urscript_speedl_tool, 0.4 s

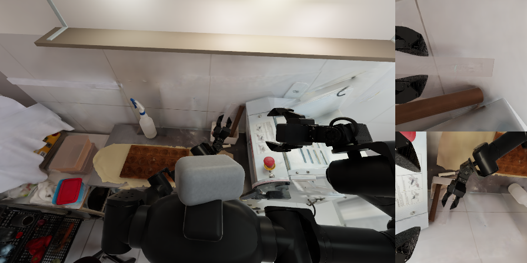R 260 475 345, -30 73 61, 3 -63 77, 91. L 184 771 652, 33 -1 94, 92 24 -32, 31. Camera 942, 0 82 57, 100 0 0

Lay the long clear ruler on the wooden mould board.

speedl(in_tool([0.000, 0.000, 0.000, 0.00, 0.00, 0.00]), a=5) # right
rq_move(0) # right
speedl(in_tool([0.159, -0.013, 0.000, 0.00, -0.04, 0.00]), a=5) # left
rq_move(205) # left
